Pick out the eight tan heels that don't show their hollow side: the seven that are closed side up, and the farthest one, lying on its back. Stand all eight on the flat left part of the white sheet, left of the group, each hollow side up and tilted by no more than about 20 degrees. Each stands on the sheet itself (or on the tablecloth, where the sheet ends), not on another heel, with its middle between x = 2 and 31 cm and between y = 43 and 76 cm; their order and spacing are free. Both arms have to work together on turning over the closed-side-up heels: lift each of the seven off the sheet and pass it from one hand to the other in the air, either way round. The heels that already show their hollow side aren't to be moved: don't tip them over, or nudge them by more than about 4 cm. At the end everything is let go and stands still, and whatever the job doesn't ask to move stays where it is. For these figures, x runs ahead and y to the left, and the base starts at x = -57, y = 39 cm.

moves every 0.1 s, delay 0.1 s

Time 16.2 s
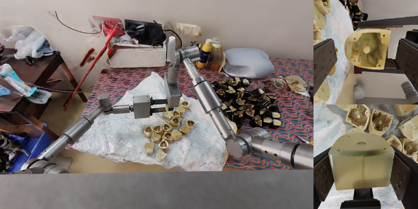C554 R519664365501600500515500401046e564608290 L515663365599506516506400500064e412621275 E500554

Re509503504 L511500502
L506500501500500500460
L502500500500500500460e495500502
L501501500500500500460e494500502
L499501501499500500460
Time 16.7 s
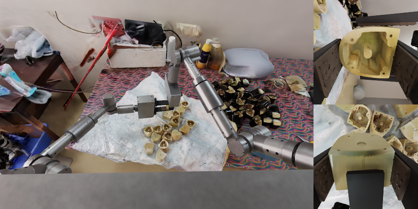C554 R520664366501600500514500401046e565608291 L519662365599506516506400499046e413620277 E500554

R500500500500500500533 L500500500499500500460
R500499500500500500533 L500500500
R503497500500500500523 L493501499
R507496501e510503504 L486500499
R508496501500498500500e512503505 L482502498500500506490
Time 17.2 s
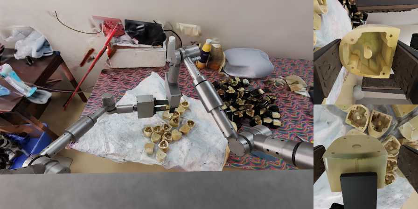C554 R520663365501600499515499401078e566608291 L518662366599506516506400500046e411620277 E500554

R509496503501496500500 L481503497500500511490
R509497503500494500500 L480505497500501515490
R509498502500493500500 L479506497499501518490e468501497
R509498503500493500500 L480505497500501518490e467499501
R509498503500493500500 L480506496500502518490
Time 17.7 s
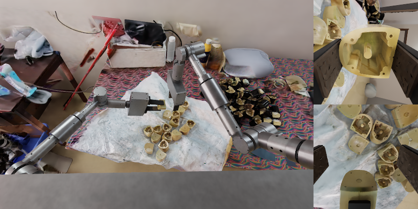C554 R524661367500600500524500403078e571609294 L507663365594530515530405502046e400622273 E500554

R509498503500493500500 L480506497500502519490
R509499503500493500500 L480505498500502519490
R509500504500493500500 L480505497500502518490
R509501504500493500500 L480507497500502518490
R508502504500494500500 L481506498500502518490
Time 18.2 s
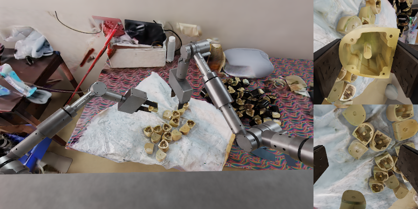C554 R529660369500600500537500407078e574610295 L496666363579561512561421503046e389619277 E500554

R508502504500494500500 L481505498500501519490
R508502504500493500500 L481505498500501519490
R508503504500493500500 L481506498499502518490
R507504505500493500500 L481506498499502518490
R507505505500493500500 L482506499500502518490e509493516
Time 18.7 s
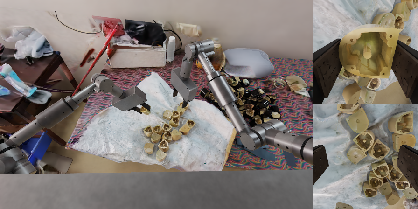C554 R533661371500600500549500413078e578610297 L486669361553584508584447503046e388615286 E500554

R507506505500493500500 L482507499500502518490e512493516
R506506505500493500500 L483507498499501518490
R506506504500493500500 L483508498499501518490
R505506504500493500500 L483508498500502518490
R505507504500493500500 L484509498500502518490
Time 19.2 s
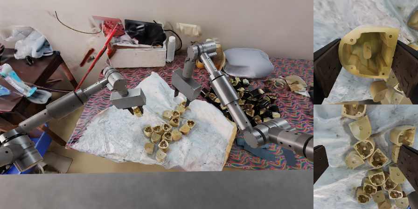C554 R536664374499600500560501420078e581610298 L475673360521598505598478501046e393610295 E500554

R505507504500493500500 L484510498499502518490
R504507504500493500500 L486511498499502518490
R504508504500493500500 L487512499499501518490
R503508504500493500500 L490515499500501516490
R503508503500494500500 L494517500500501513490
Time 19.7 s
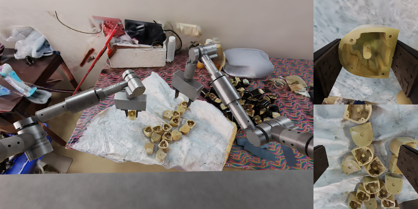C554 R538668376499600500571501429078e583610299 L467680359488599503599512499046e403605302 E500554

R503508503501494500500 L498519499499501506490
R503508503500493500500 L501517500
R502505501500496499500 L501511499
R501505501500496500500 L500510499
R501507502500494500500 L499511499
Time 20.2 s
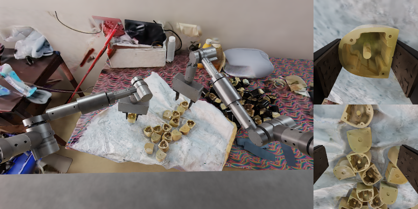C554 R539672377500600500578500437078e585610300 L466687360479598502598521498046e410604303 E500554

R500505501500496500500 L499508499
R501505501500496500500 L500506499
R501506501500496500500 L500506499
R501505501500496500500 L500506500
R500503501 L500504500
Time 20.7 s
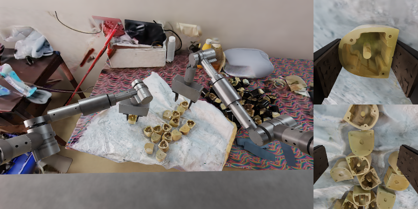C554 R539675378500600500583500444078e585610300 L466691360479598502598521498046e410604303 E500554

R500504500500498500500 L500504499
R501505500500497500500 L500505499
R501505500500497500500 L500506499
R500503500 L500504499
hold
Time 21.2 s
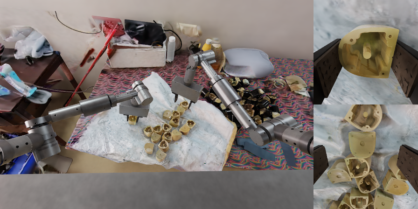C554 R539677378499600500585501448078e586610300 L466693360479598502598521498046e411604303 E500554

hold
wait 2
R500508501500499500483 L500501501500500500514
R499515502500499500483 L499501502500500500513
R499518501500500500494 L500500501500500500508
R500520501
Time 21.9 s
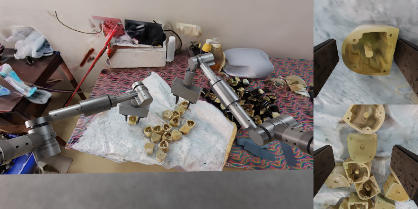C554 R539681378499600500586501448062e586610300 L466693360479598502598521498060e411604303 E500554

R500521500 L502495499
R500522500 L502489498
R500520500 L504482499
R500517500 L505478500
R500513500 L503484501500502496519
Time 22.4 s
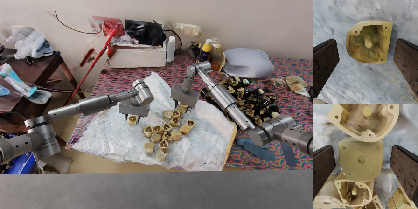C554 R540692378499600500586501448061e585610300 L467688359479598502598521497059e410604303 E500554

R500511499 L501492501500504492519
R500507500500499500460 L500495500500506489505
R500503500500499500460 L499496499499508487500
R500501500500500500460 L500495499499508486500
R500500500500500500460 L500494500500508486500
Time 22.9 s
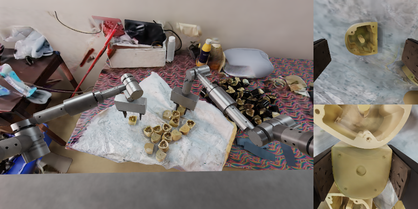C554 R540696378499600500586501449047e585610300 L469683359498600504599503485078e399607301 E500554

R500493500500500500460 L501495500501508486500
R500486500 L501495500501508486500
R500481500 L501496499501509486500
R500477500 L501495499502509487500
R495477498500500505490 L502495499503508487500e483508482
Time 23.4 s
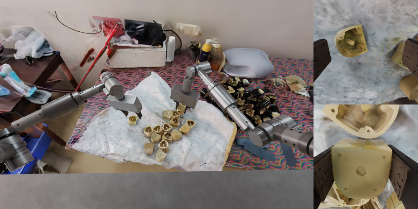C554 R539690378500600500586500450047e585610299 L470679359525597504592478468078e385610294 E500554

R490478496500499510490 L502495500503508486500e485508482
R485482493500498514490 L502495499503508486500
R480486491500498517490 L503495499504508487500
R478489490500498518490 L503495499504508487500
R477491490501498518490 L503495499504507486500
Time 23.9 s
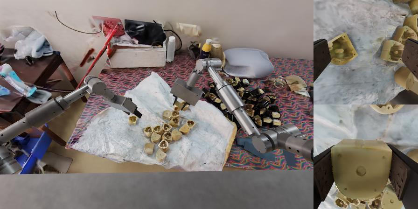C554 R532679375476597499585520452044e588614294 L472676358550587505576459450078e377613285 E500554

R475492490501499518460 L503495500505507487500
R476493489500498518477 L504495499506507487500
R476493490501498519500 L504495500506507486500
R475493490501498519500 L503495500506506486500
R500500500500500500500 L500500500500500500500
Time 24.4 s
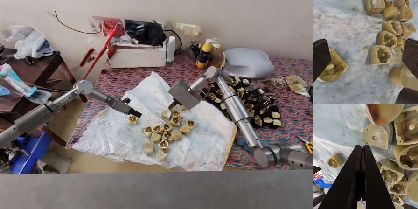C554 R518674370444583499575550456000e589618285 L474672358571570505555449434078e373614279 E500554

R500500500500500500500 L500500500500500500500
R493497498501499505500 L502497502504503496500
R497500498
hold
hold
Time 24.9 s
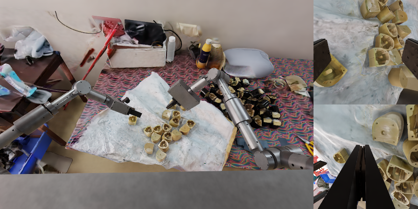C554 R517673370441581500573553457000e588618284 L475671358573568505553448433078e372615277 E500554

hold
R504499507500500496540
R507498514499501491540
R508497518499501488540
R510497519499501485539
R509497520500502484525
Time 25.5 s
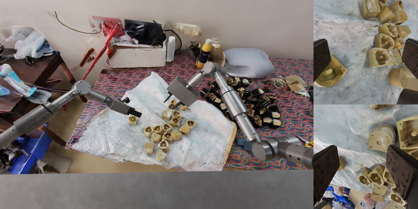C554 R520673375453588499579541454063e587615291 L475671358573568505553448433078e372615277 E500554

R509498520500502485505
R509499518500501486500
R507500515500501488500
R505499513500501491500
R504501510500501491500
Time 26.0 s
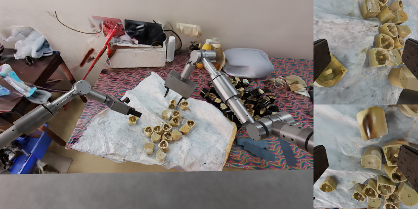C554 R524673384477597500585520452078e583607303 L475671358573568505553448433078e372615277 E500554

R504502507500501491500
R503502506500500493500
R502502505500501494500
R501501504500501496500
R501503503500500495500
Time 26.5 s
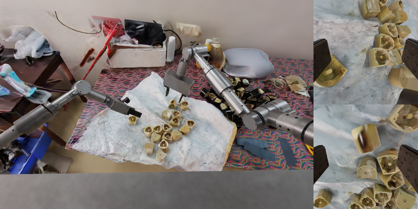C554 R526674387491600500586508450078e579601309 L475671358573568505553448433078e372615277 E500554

R501505502500501493500
R500504501500501494500
R500501501500500497500
hold
hold
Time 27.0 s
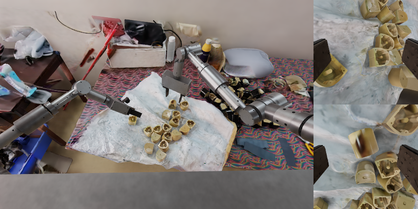C554 R527676388499600499586501449078e576597312 L475671358573568505553448433078e372615277 E500554

hold
hold
R501506500498494501483 L502500499498499498500
R501512500495488502483 L503500499497498497500
R500511500495488502495 L503499499497499497500
R500507500496489501500 L502499499497499497500
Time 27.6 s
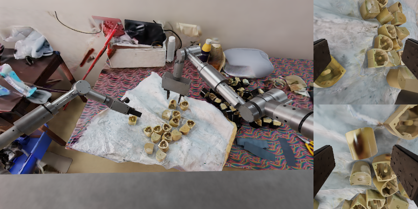C554 R527679387498600495591499460062e575595314 L475671358575566505553445435078e373615277 E500554

R500506500497490501500 L502500500498498498500
R500506500497490502500 L502500500498499498500
R500509500495488502500 L502499499496499496500
R500512498495487502500 L503499499495497495500
R498514499498493501500 L504499499495497495500
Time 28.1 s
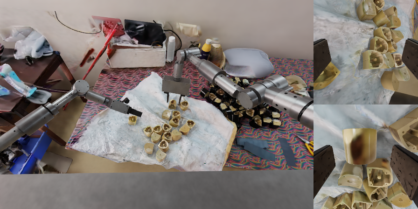C554 R527683387497599486598500481062e572587320 L476671358579562503551438440078e374616276 E500554

R498521498 L504501499495498495500
R500522497 L503502500495497495500
R499517498 L503499499495497495500
R499515499 L503501499496498495500
R500512498 L504499499495498494500
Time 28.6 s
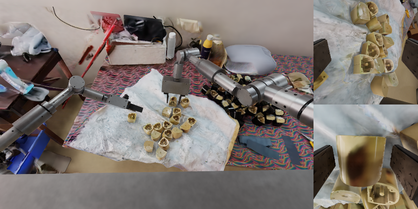C554 R529685388497599486599501484062e573585323 L481663360584554502547428449078e376617278 E500554

R500507499499500500460 L504499499495497494500
R499503500499500500460e497507500 L503499500495497495500e504513495
R500503500500500500460 L503501499495498495500
R500500500500499500460 L504499499495497495500
R499493500500499500460 L504499499495497495500
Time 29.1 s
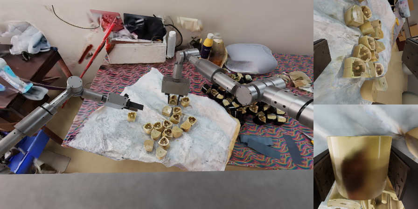C554 R524687383497599485599501484046e568587317 L478662355589545501541419458078e374620271 E500554

R499486501 L503499499495498495500
R500481500 L503498500495498495500
R501477499 L504498500495497494500
R497477496500505499490 L504499499495497494500
R495478492501511499490 L503499499495497495500
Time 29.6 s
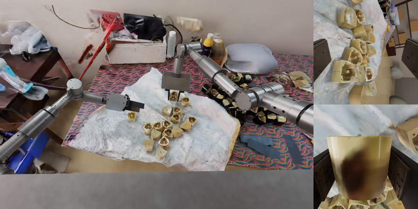C554 R523677383497599485599501483046e568591314 L480661355593536502534412468078e377622270 E500554

R491482486501514498490 L503499499495497495500
R489487482501517498490 L503499499495498495500
R486490480502517498490 L503498500495498495500
R486492480502517497490 L504498500495497495500
R484493479501517498490 L504498499495497495500
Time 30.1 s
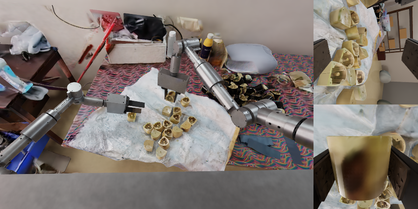C554 R517668375497599489589498455046e565599305 L481660355596527504527406478078e379623268 E500554

R485494479501517498490 L503498499495498495500
R485494480502517497490e484509478 L502499500495498495500
R485494481502517497490 L503498500495497494500
R485494482502518498490 L504498499495497494500
R485493483502518498490 L503498499496498495500
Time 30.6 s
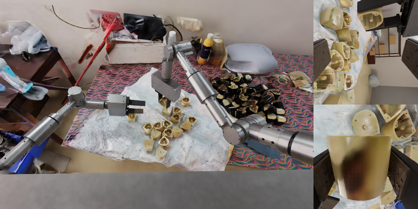C554 R509664364499600494569496428046e558604294 L483659355598517507518402488078e382624266 E500554

R487493486502517498490 L503498500495498495500
R489494489502517498490e495501494 L503498500495497495500
R492494492502518497490e498500498 L506495499495497495500
R494493496502517497490 L509492499495497495500
R494492497502517498490 L510491499495497495500
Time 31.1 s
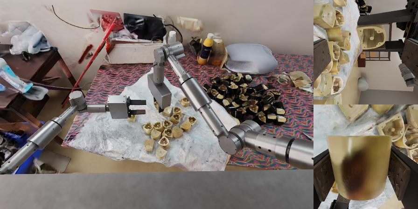C554 R502661356502600497541497409046e554605289 L486657354599508510509400498078e386625263 E500554

R494492497503518498490 L509491499495498495500
R495493499502515498490 L506491500496498495500
R496494500502512498490e502497507 L505492501497498496500
R499496500501506499490e505500508 L503496500
R502500501
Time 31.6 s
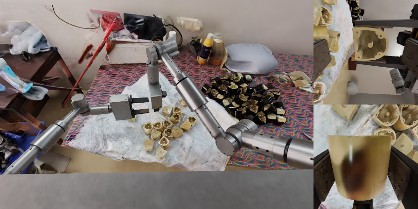C554 R498656355504600501516500401046e552604288 L489653354599501514500400505078e389626261 E500554

R503501502
R503501502
R502500502
R502500502
hold
hold
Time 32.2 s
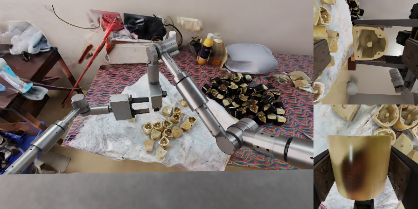C554 R498656355504600501515500401046e552604288 L489652354599501514500400505078e389626260 E500554

hold
hold
L508498500499499496484
L517495500499497493484
L520496501499498495495
L519498502
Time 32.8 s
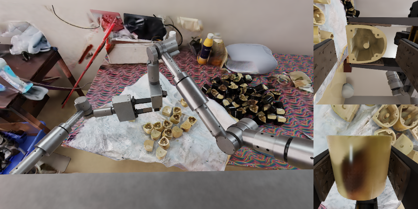C554 R499656355504600501515500401046e552604289 L494651354599495516494400507064e392627260 E500554

Re508501508 L514499503
Re509501509 L510500502
L506500501500500500460
L502500500500500500460
L501499500500500500460
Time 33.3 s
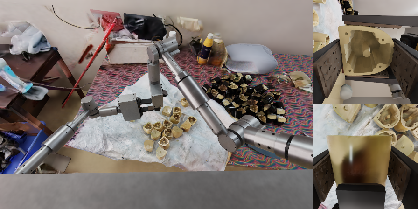C554 R499656356504600501515501401046e554604290 L499651355598494517493400507045e396627261 E500554

L501500500500500500460
R500500499500501500533 L500501500500500500460
R500499500500501500533
R503498501500500500523e508501507 L493501498
R506496501e510502508 L486501496
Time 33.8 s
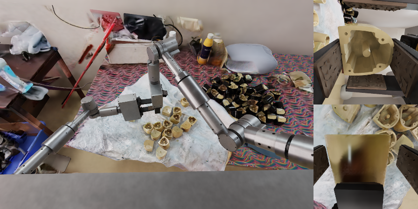C554 R499656355504600501515500401077e555605291 L499651355598494517493400507045e395627261 E500554

R508495502500495499500 L481503494500500505490
R507496502500489500500 L478506492499501510490
R507496502499485500500 L477507491499501515490
R507497502499483500500 L477508489499501518490
R507497502499482500500 L477508488500502518490
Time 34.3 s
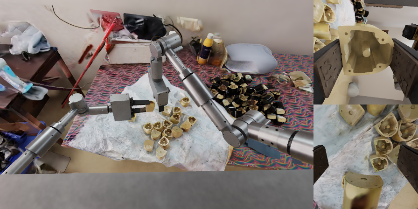C554 R502653356505600501533499406078e559605294 L489652352598511516509401509045e385626256 E500554

R508497502499482500500 L477509488499502518490
R508497503499482501500 L478508488499502518490
R508498503499482501500 L478508488500501518490
R508499504500483500500 L479508488500501518490
R507500504500482500500 L479509488499502519490
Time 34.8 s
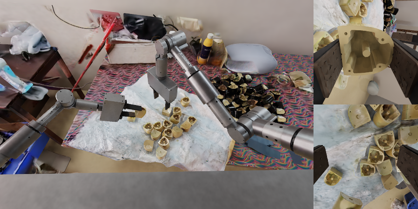C554 R506652358504600501565498424078e564606297 L477655345589543513542410512045e369622255 E500554

R507501504499482500500 L478509489499501519490
R508501504499482500500 L479509488500501518490
R507502505499482500500 L479510488500502518490
R507504505499482500500 L480510488499502518490
R506504505500482501500 L480510488499501518490
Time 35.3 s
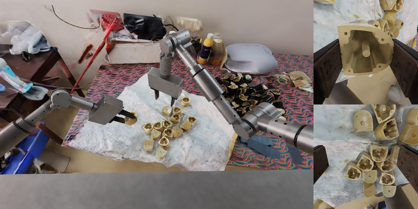C554 R510652360503600500588498452078e569606301 L466661338569572509570430514045e361618258 E500554

R505505505500482501500e505502500 L481510488500501518490
R505505504499482500500e503501500 L481511489500502518490
R505505504499483500500 L482512489499502518490
R504506504500482500500 L483514489499501518490e508500514
R503507504500482500500 L484515490499502517490e511501514
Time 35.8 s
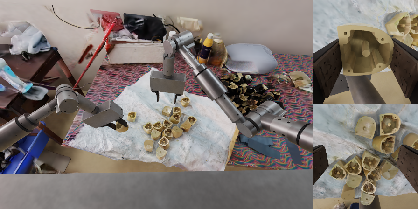C554 R512655363502600500599498486078e572606302 L456667331541591506590459514045e360616266 E500554

R503507504499482501500 L488518492499502515490
R503507504500482501500 L493520495500501512490
R503507504500482500500 L497520498500501506490
R502507504500482500500e501501500 L499520499
R502507503500482500500e500501499 L500517500
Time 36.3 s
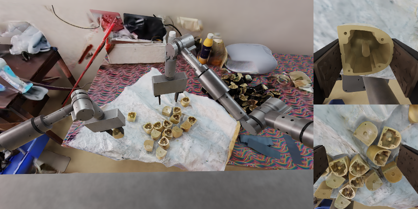C554 R514659365501600500597499523078e576606304 L451677328521598504597478513045e364616270 E500554

R502508503499482500500 L500514500
R501508503499482501500 L500511500
R502507503500483501500 L500509500
R502508502500482500500 L500509500
R501508502500482500500 L499509499
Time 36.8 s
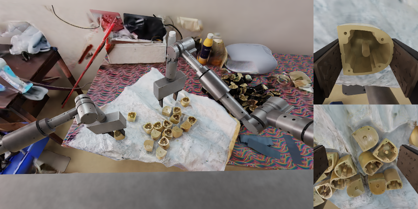C554 R514663366500600500583500556078e578606305 L452683328521598504597478513045e364617269 E500554

R501508502500482500500 L500505500
R500508502500482500500e499502498
R500504501500491500500e497502496
R501504500500493500500
R500505500500488500500
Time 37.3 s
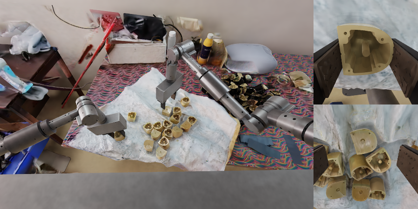C554 R514666367500600500564500577078e579606305 L451685328521598504597478513045e364617269 E500554

R500505501500488500500
R500506501500491500500
R500506500500492500500
R500505500500492500500
R500502500500496500500
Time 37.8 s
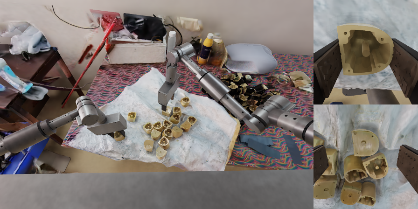C554 R514669367500600500547500588078e580606305 L451685328521598504597478513045e364617269 E500554

Re497502496
Re496503496
hold
hold
hold
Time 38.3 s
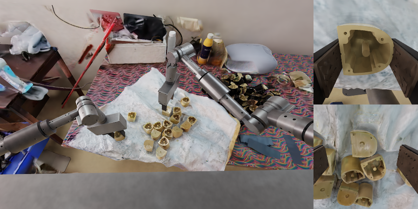C554 R514669368500600500545500589078e579606305 L451685328521598504597478513045e364617269 E500554

hold
R502508499500500500481 L500500500500500500514
R503515499500500500481 L499500501500500500513
R503519499500499500494 L499500501500500500508
R502520500 L500500500
R501521500 L499495499
